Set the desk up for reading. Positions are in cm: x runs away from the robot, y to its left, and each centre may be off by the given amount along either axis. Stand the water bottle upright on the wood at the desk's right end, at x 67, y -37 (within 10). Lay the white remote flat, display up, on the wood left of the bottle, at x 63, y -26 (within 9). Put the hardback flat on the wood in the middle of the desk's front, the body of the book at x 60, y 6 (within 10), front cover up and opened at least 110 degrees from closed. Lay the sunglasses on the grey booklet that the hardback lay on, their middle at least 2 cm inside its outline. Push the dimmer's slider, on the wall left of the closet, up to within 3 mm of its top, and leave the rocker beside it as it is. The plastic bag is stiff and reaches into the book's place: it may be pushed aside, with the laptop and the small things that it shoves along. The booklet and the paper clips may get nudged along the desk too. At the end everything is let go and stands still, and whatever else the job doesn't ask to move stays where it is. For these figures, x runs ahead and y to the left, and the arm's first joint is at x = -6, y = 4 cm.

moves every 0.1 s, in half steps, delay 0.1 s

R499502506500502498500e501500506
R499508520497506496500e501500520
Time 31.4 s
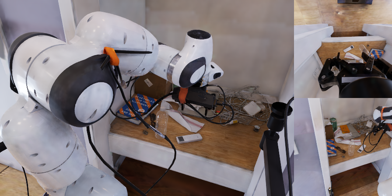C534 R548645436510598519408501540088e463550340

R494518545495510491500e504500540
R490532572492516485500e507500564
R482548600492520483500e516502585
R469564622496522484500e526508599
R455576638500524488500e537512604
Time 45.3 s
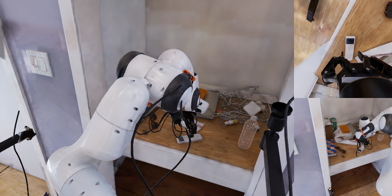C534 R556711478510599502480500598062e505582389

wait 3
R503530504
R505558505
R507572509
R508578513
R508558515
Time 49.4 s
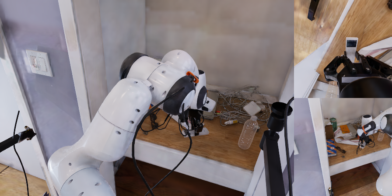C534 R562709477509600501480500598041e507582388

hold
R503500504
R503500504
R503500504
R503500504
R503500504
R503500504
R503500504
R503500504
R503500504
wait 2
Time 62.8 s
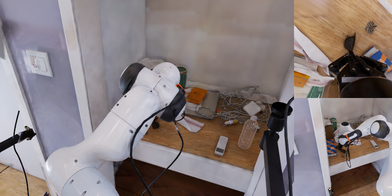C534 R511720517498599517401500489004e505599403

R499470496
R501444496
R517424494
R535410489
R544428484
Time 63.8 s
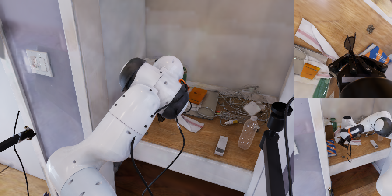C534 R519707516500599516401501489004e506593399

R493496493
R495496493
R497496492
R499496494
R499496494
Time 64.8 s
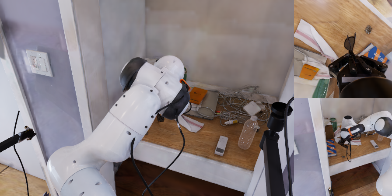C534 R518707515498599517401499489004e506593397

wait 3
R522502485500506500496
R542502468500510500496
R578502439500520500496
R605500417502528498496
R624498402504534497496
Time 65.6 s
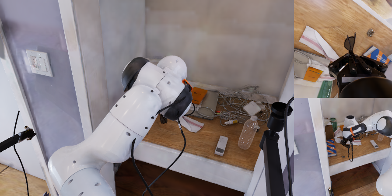C534 R527707509498599515400499495004e508590393

R629496395504538497496
R624496394504538497496
R621494396504538497496
R619494400506538497496
R618494403506540497496
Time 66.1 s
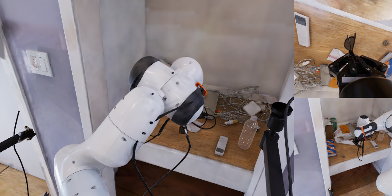C534 R553707487502599514401500517004e514585382

R611508412506538499496
R602520419506534499496
R570546450506524499496
R541568476506518497496
R515570504506510499496
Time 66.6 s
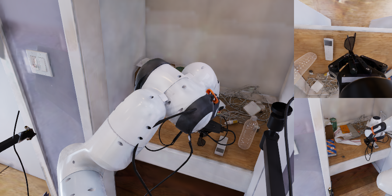C534 R572712469505599513406500535004e518585375

R501568520506506499496
R500548528506504497496
R504530530505502495496
R508516529505502493496
R510512529505502493496
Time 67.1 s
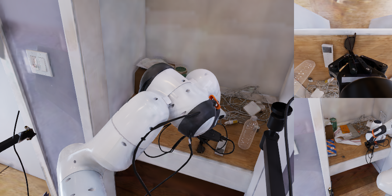C534 R570718468503599514407498537004e519587376

R512510527503502494540
R512512525503502494540
R509512523503502495540
R506512517502500498540
R506510511502500500539
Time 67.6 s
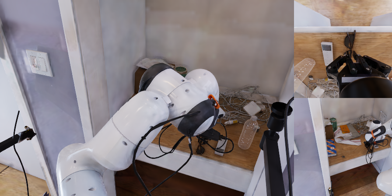C534 R571719471506599515407500537035e519589377

R505506505500500500531
R504502499500500500522
R500498498500500500514
R498496498500500500505
R497496496
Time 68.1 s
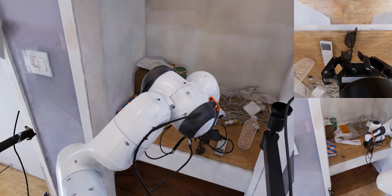C534 R572720472506599516407500537062e520590378

R497496496
R497496496
R497496496
R497496496
R497496496
R497496496
R497496496
R497496496
R497496496
R495498497
R495498497
R495500497
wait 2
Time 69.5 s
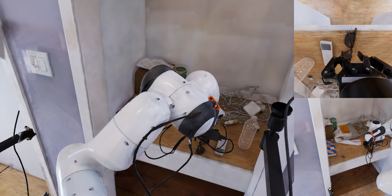C534 R572719472506599516407500537062e520589378

hold
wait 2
R502472500
R500446500
R491412511502502502524
R480388517502506502524
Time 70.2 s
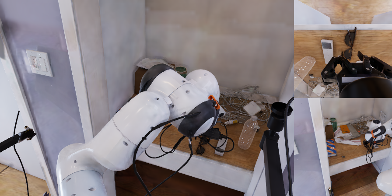C534 R573714473507598518407500538064e518587377

R452406547506514503522
R427430573511522505513
R403464600515530508500
R394488624521534507500
R392500636525538507500
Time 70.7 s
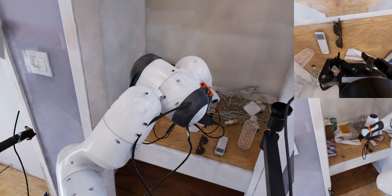C534 R561700488509596526413495549086e511581379

R398504639525540505500
R405504641525540505500
R409504646527540502500
R414504651527540502500
R417508655526540500500
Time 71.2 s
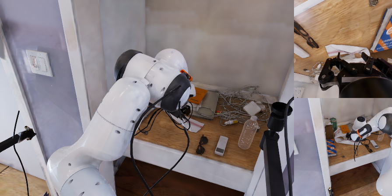C534 R538698514515590541431480569086e499583395

R415514659526540500500
R414520662526538498500
R414544649522530499500
R414566637518522497500
R432590608512512496500
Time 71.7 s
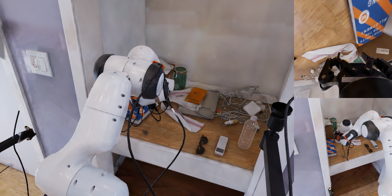C534 R519700537523584549448468579086e485591409

R449606584505506495500
R474598558503502495500
R490584542
R499558533501498494500
R500538526501496494500
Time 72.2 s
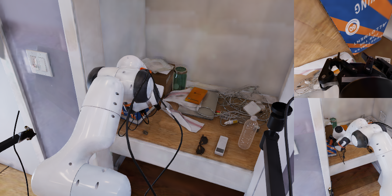C534 R514712544524583550450467580086e479601417

R497524523499496494500
R493520519
R492520517
R492522513
R493524511
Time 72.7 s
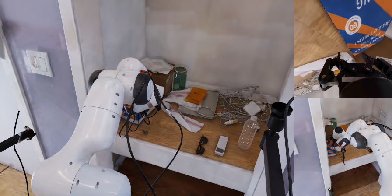C534 R514714546525583551449467579086e479604418

R497518506
R501510504
R504502501
R504496497
R503496495
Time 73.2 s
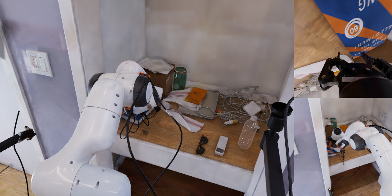C534 R514716547525583550448468579086e478607419

R499496494
R499498494
R497498494
R497498494
R497498494
R497498494
R497498494
R497498494
R497498494
R497498494
R497498496
R497498496
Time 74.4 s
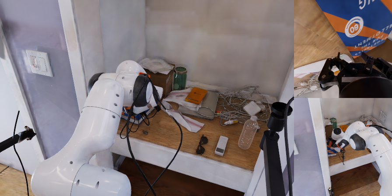C534 R514716547526583550448468579086e478607419

hold
hold
hold
hold
hold
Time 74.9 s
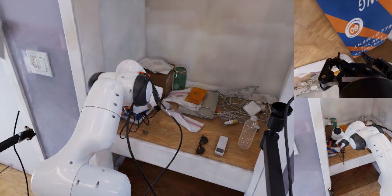C534 R514715546525583550448468580086e478606419

R491504507
R481506511
R474506514
R470506516
R470504518
R474504520
R480502527
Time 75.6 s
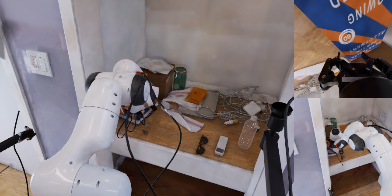C534 R507716547524584549448468579086e475606419

R483502535
R486502542
R485504549
R480506555
R474508560506500501500
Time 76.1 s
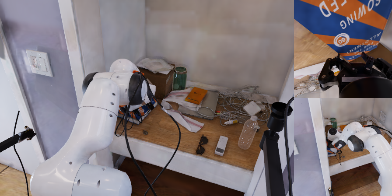C534 R504715550526584547448471580086e473607420

R466510557506500503500
R459512552507500505500
R452512545507500507500
R445514540507500509500
R450510531507500509500
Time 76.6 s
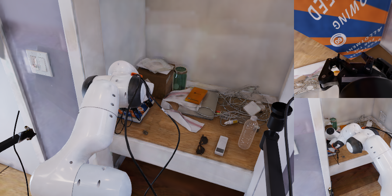C534 R502714554526583549448470580086e473610421

R457508524505500507500
R456500520505500507500
R456490516505500507500
R454476517505500507500
R452464515505500507500
R452454515505500507500
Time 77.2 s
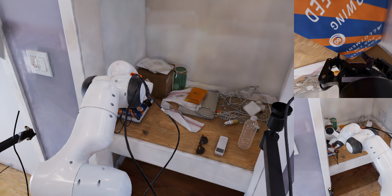C534 R502713555527583548448470580086e472609421

R454448515505498507500
R451448513506494517500
R451448511508488525500
R449450507511480537500
R448450503512472543500
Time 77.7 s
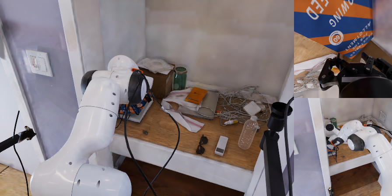C534 R500703555521584550449466579086e477604418

R447454499515466546500
R449456493517462546500
R455460482520458542480
R464462471522454539480
R478466471526450529462
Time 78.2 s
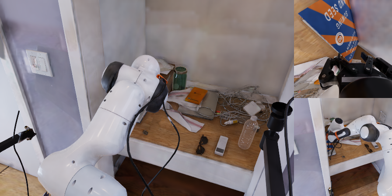C534 R490693551483582555440447560070e497601408

R496470472529448522472
R508474483533450518462
R511476494536450515471
R525494494530468512473
R541514490522486511482
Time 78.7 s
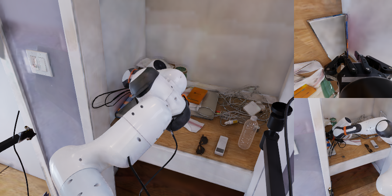C534 R484688546459572556430436531029e512606400

R548522495513498508491
R549516503509504505500
R548504511508506503500
R551496515508508503500
R553496517508508503500
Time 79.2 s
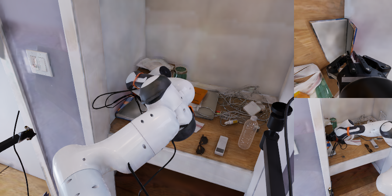C534 R483691543454569556430433526020e517611397

R555498515508510501500
R553500515506510501500
R536500515506508503500
R518500514504504501500
R502498512
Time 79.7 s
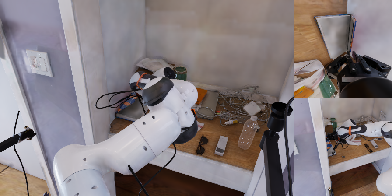C534 R490691544456567560432432527020e518612396

R495498509
R493496507
R495498505
hold
hold
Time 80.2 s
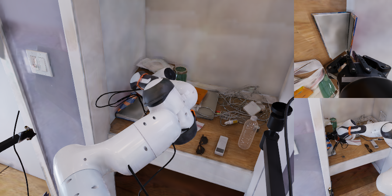C534 R489690545456566560432431526020e518613396

R504502497
R505504495
R505504495
R503504495
R503502495
hold
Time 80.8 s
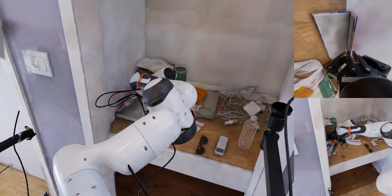C534 R490691545456567560432432526020e518613397

hold
hold
R500498498500500500480
R500498498500500500480
R500498498500500500483
R500498498500500500491
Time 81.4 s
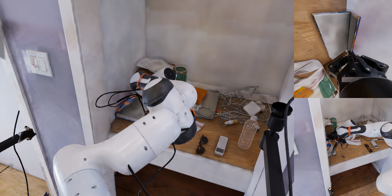C534 R490691545456567560432432526004e518613396

hold
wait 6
R502500471
R502500445500498500496
R502502413500494500496
R503502389498492500496
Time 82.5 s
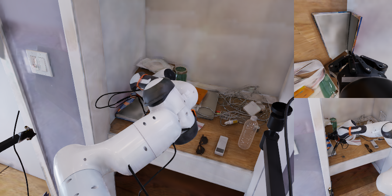C534 R490691542457566561432431526004e520611393

R498504373498490500496
R496504367498488500496
R489504366498488498496
R487504366500486498496
R490504368500486498496
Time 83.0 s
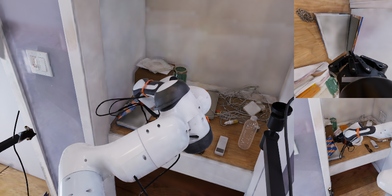C534 R493691523454566560433430525004e528606378

R494506368499486496496
R524504384499488496496
R551502402499488494496
R580498422499488492496
R601496439501488492495
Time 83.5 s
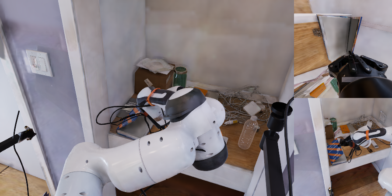C534 R498693504452566558433430524005e533603363

R614492452501490492495
R622490461503492494495
R627488470503492495495
R630486476506492497495
R632486479508492497495
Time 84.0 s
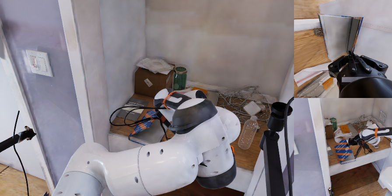C534 R520693493452568555431432524005e535604351

R635486481508494497495
R631486484508494497495
R627484486508494499495
R608484491508496499495
R591486497508496499495
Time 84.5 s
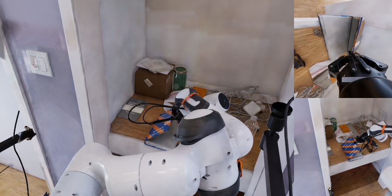C534 R537693487451568555431432524005e537607346

R563488503508496497495
R544488508508496497495
R532488512508496497495
R530488512508496497495
R530488512508496497495
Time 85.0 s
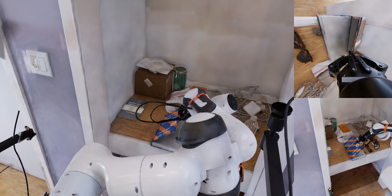C534 R541693486451568555431431523005e537609345

R530488512508496497495
R530490512506498497495
R526490513506500497495
R522490513506502497495
R520490513503504495495
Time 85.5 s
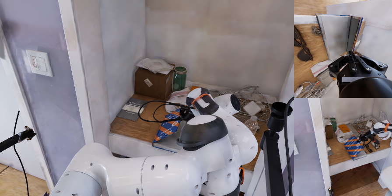C534 R543693486449567554431431520004e537610345

R518490516503504495495
R518490516503504495495
R518490516503504495495
R495476519498508484519
R471462522492512475519
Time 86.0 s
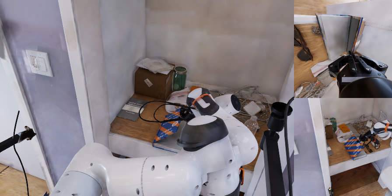C534 R543692487451567555429432520009e536607347

R437450527482514458521
R398446522471514450512
R374454520457508439505
R369466516450506432500
R381490513448504435516
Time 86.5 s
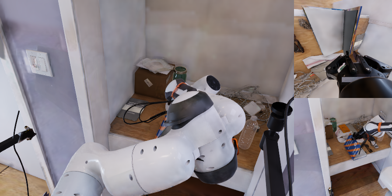C534 R527684495468582547416452527027e528593356

R395502513451506438514
R411518511461506455530
R420536505469508468521
R439546500479508483518
R451558499482508490512
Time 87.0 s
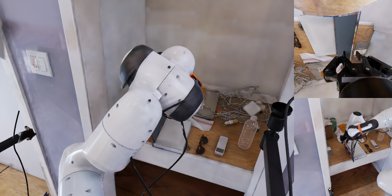C534 R507686501491596527407482532056e508575376

R457562498485508496506
R454564500488506500500
R460538500492506501500
R465514497494506503500
R482472490494506501500
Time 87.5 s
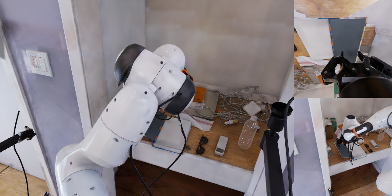C534 R501693502493597523407485533062e505576382

R492440485494506501500
R493434479494506501500
R492438473494506501500
R490464469494504501500
R484488470492502501500
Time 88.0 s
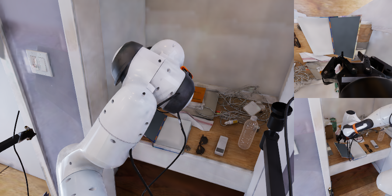C534 R503681504494597524407486535062e504573380

R482504470492502503500
R480510473492502503500
R480510473494502503500
R480510474494502503500
R483508476
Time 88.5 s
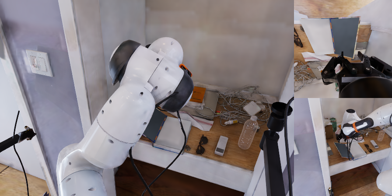C534 R503681503493597522408486535062e503572379

R487504482
R494500487
R499498494
hold
hold
